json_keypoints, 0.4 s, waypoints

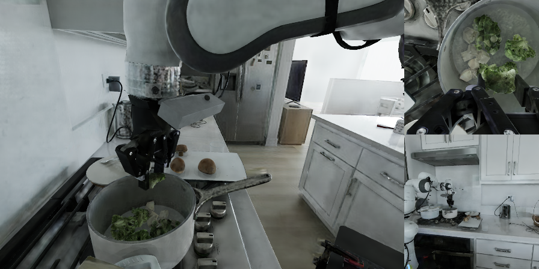R 513 394 185, 5 3 -100, -19 98 2, 36. Camera 225 584 408, 61 -71 -35, -75 -66 5
{"arm": {"points": [506.9, 390.4, 304.5, 518.4, 366.3, 184.2, 507.5, 421.2, 185.2]}}

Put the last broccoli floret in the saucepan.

{"arm": {"points": [503.0, 412.6, 244.1, 517.7, 398.5, 124.7, 510.7, 431.4, 124.7]}}
